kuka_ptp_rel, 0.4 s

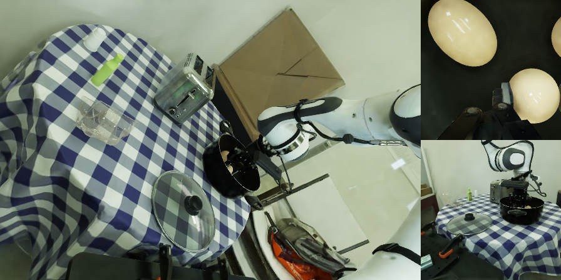R joints -9 35 -13 -115 13 148 -20, 549 -226 49, -2 2 -100, 18 98 1, 43. Camera 6 495 508, 63 -63 -45, -14 -67 73

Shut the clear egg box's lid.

PTP_REL {A1 1.87, A2 -6.17, A3 -1.86, A4 -1.48, A5 -2.32, A6 -4.95, A7 1.62}
GRIP(63.4)
